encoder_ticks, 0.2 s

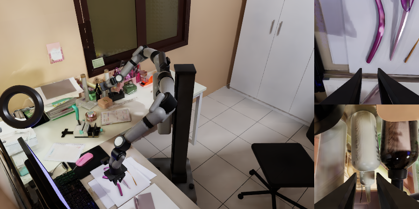R joints -74 63 -98 -94 -56 25 -52, 524 -430 106, 50 -61 -61, 77 63 0, 31. L joints -84 86 -103 -83 27 19 -52, 304 530 93, 0 0 -100, -76 -65 0, 24. Torso joints 530. Base. Camera 125 1309 1111, -3 -82 -56, -100 4 0
1204,2761,935,975,1405,2330,1453,31,1090,3022,881,1100,2354,2259,1454,24,530,0,0,2048

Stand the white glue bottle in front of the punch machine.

1204,2760,935,975,1407,2323,1453,25,1090,3022,881,1100,2354,2259,1454,26,530,0,0,2048
